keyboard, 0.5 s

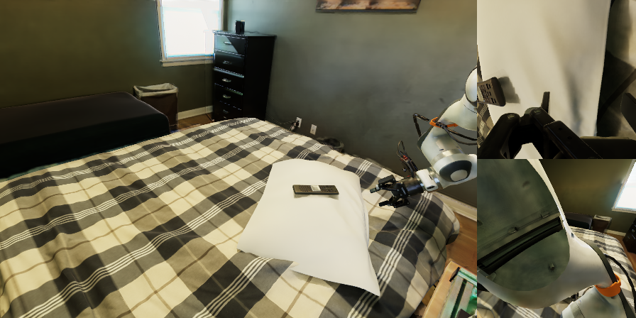R 612 614 764, -70 68 22, 65 73 -21, 75. Camera 758, 3 51 86, 100 -6 0

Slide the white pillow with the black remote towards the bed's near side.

> d2 r51 k2 l5 z14
